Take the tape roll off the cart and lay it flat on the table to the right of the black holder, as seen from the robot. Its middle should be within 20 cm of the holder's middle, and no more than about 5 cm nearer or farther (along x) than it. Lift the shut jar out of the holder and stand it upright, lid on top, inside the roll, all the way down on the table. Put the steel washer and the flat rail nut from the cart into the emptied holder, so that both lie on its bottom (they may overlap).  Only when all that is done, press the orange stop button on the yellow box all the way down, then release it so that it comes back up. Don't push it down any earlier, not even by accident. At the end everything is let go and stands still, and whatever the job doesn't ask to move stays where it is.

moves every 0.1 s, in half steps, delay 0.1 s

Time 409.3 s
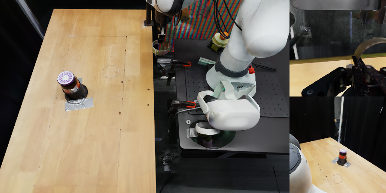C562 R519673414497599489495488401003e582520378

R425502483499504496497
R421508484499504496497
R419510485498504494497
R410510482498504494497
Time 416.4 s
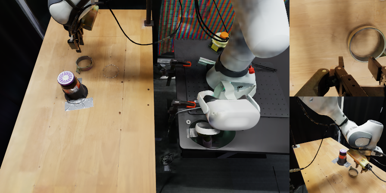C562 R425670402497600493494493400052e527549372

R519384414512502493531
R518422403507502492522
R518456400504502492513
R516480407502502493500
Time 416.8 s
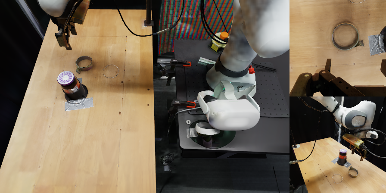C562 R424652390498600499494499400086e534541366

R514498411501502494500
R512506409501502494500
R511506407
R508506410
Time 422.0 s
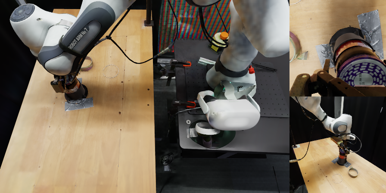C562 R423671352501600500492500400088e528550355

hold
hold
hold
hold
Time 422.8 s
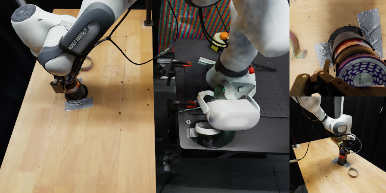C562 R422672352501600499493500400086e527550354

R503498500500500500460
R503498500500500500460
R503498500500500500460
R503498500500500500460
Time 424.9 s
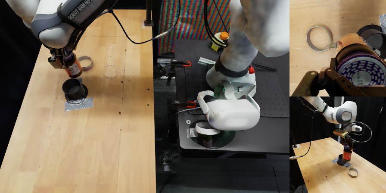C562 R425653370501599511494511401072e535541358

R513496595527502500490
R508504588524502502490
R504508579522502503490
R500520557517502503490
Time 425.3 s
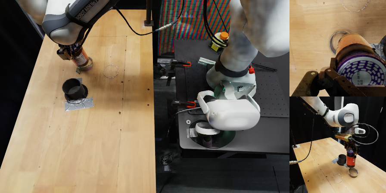C562 R428655384503598521494521402072e534541359

R494526536512502503490
R488526521511502504490
R486520515508502504490
R485512513508502504490
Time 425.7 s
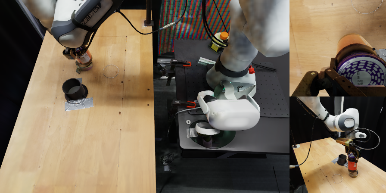C562 R429661389504597524494524403072e533543359

R484506512508502504490
R484504512506502505490
R486504511506502505490
R486498511505504504490
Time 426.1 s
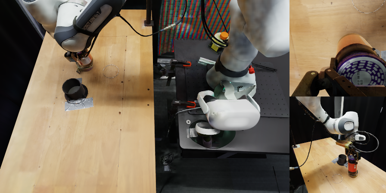C562 R429664389503597525495525403072e532544358

R487500509505504504490
R487500509505504504490
R484498509505502504490
R487496509505502504490
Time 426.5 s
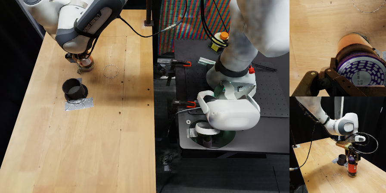C562 R429666389503597525494525403072e531545358

R487494509505502504490
R487492509505502504490
R487492509505502504490
R487492509505502504490
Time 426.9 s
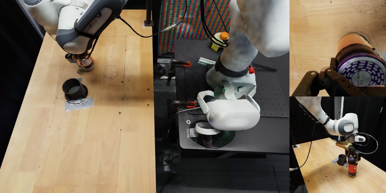C562 R429666389503597525494525403072e531545358

R489492508
R490492507
R492494503
R494494502
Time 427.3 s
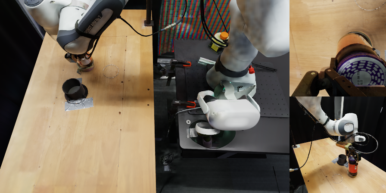C562 R428666390502596527493527404072e531545358

R494494499
R494496499
R496498498
hold
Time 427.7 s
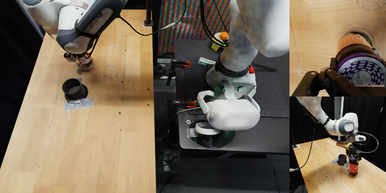C562 R427665390501596527493527404072e531545358

hold
hold
hold
hold
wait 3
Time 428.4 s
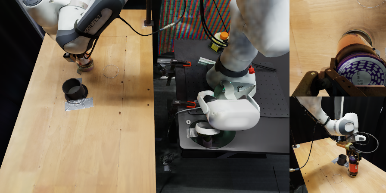C562 R427665390501596527493527404072e530546358

hold
hold
hold
hold
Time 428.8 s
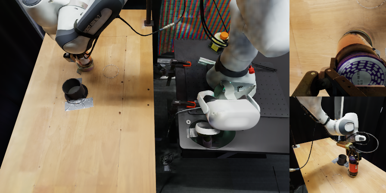C562 R427665390502596527493527404072e530546358

R501500494
R499500488
R498500484
R499498481
R497498480
R499498481
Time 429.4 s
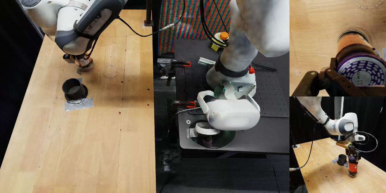C562 R427665388502596527494527404072e530546358

R500500480
R499500478
R500500483
R501502484
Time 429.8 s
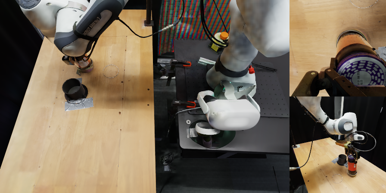C562 R427665386502596527493527404072e530546357

R501504487
R500508490
R501512492
R500516493
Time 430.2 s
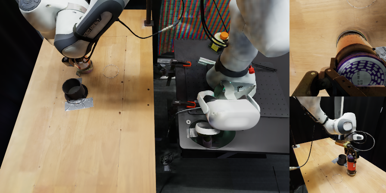C562 R427666385502596526493527404072e530546357

R498518494
R496518495
R496518495
R494516499495502504490
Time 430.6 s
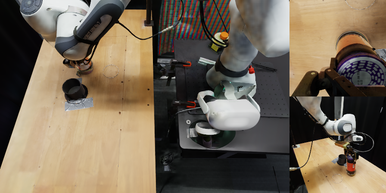C562 R427668384503596527494527404072e530547357

R494512502488502504490
R495510506479502505490
R496512511472500506490
R497512512470498507490
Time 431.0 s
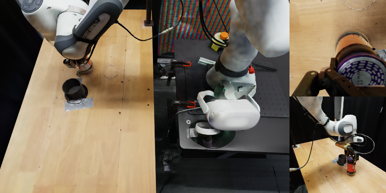C562 R428669385504597523492523403072e529547358

R497508512469498508490
R499506508470498507490
R499508506473498507490
R497504502478498507490
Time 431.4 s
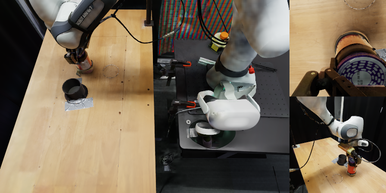C562 R428671388503599510492510401072e528547364

R496504498480498507490
R495504494486498508490
R498506491489498506490
R499510488494498505490
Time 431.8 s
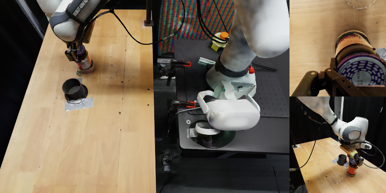C562 R427672390502600502492503400072e528548368

R499514488494500505490
R499516488494500505490
R499520488494500505490
R500522490495500504490
R500524490495500504490
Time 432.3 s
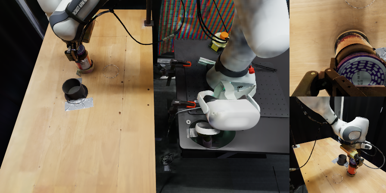C562 R427672390502600502492502400072e528548368

R500524490496500505490
R500524490496500505490
R500524490496500505490
R500524490496500505490
R500524490496500505490
R503524490
R500500500500500500490
R500500500
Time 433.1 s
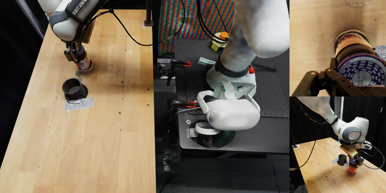C562 R426672389500600501492501400072e528548368

hold
hold
R500500500500500500516
R500500500500500500516
R500500500500500500516
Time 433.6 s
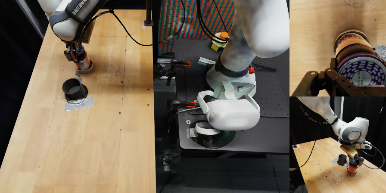C562 R426672389500600501492501400074e528548368

R500500500500500500510
hold
hold
hold
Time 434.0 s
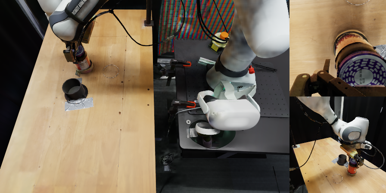C562 R426672389500600500492500400087e528548368

hold
hold
hold
hold
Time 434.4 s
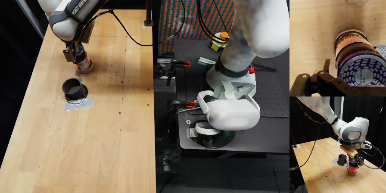C562 R426672389500600501492501400087e528547368

hold
R503466500
R503430500
R512388496
R524356489499500496500
R555380477500500490500
R582416470499500486500
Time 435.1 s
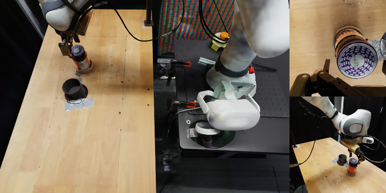C562 R426659388500600500492500400087e532543367

R602458467501500482500
R589486476504502485500
R593498474505502484500
R596502469505504484500
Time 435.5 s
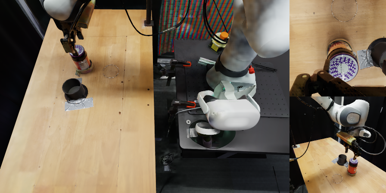C562 R434652383507600498493498400087e538537366

R605500460504504482500
R586496469505504486500
R588496465505502486489
R590500461504502485489
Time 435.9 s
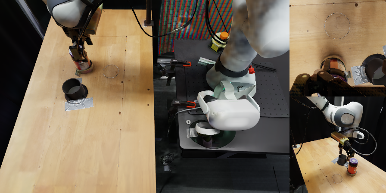C562 R444654377514599497493498400086e542535365

R598504455504502482492
R581502465505502486500
R582502462505502486494
R586504459505502486493
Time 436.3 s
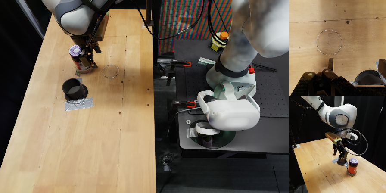C562 R454656370521598497493498400077e545533363

R594506453505502484494
R578502465505502486500
R580502464505502486494
R583502461505502486494
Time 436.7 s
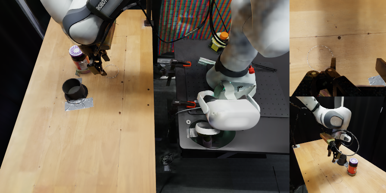C562 R463659363528596496493498400069e547531362

R593506454505502484495
R577502463505502486500
R579502459503502488493
R582502457502504486493
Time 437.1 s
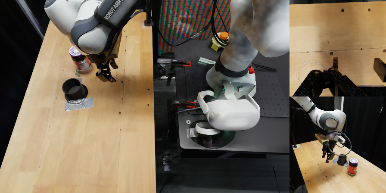C562 R472662356534594497494499400064e548531361

R592504450503504483494
R575500460503504488500
R577502456503504488494
R580504454502504486493
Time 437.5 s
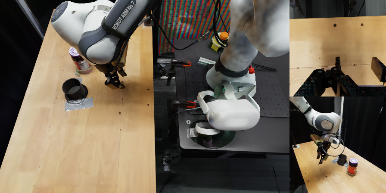C562 R481664350541591497494499400057e549530359

R591506448501504484494
R575502460502504489500
R576502459502504489494
R581502455502504486494
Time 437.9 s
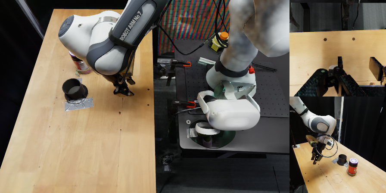C562 R490667342547588497495499400050e550530357

R589504449503506483495
R573500461503504488500
R575502460503504488493
R578504458502504486493
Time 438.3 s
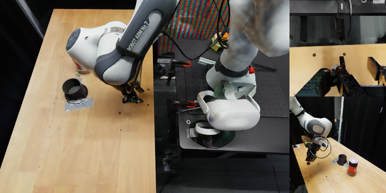C562 R499669335553585496494499400044e551530356

R588508450503504483494
R572504462503504488500
R574510465505504486494
R581516468505504486494
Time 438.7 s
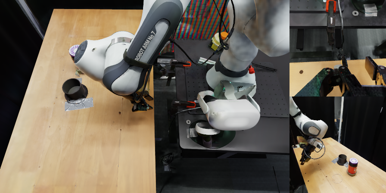C562 R509671328558581495494498400037e551530354

R590524466505504484495
R574520475505504486500
R575526480506502491500
R577534486505504496500
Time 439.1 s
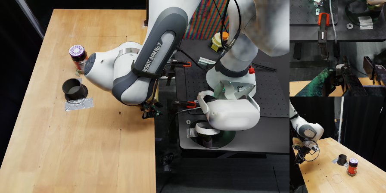C562 R519674322564577495494498400031e551531352

R587542486504504499500e510494503
R571534492506504501500
R575536497507504502500
R574540503505504504500
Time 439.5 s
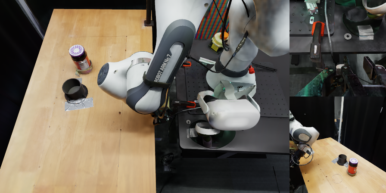C562 R529679319565575495494498400031e551531350

R580544504505504504500
R581544505504504502500
R574538505
R564532505
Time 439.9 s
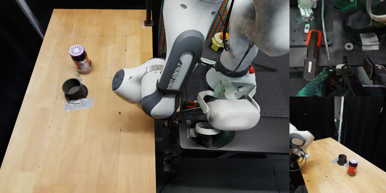C562 R539685318565576495493499400031e551531349

R552526506
R544522505
R538518504
R534514505
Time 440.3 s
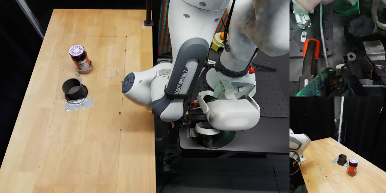C562 R546689318565575495492500400031e550532348

R529512506
R526512505
R526514505
R526516505
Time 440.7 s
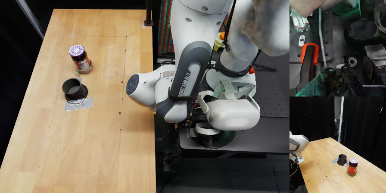C562 R549690318565575494492499400031e550532347

R522514506
R518510507
R513506508
R512504506
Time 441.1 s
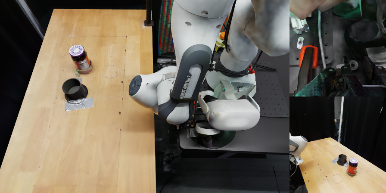C562 R550691318565575495492500400031e549533347

R512504506
R511502504
R506500505
R502498503
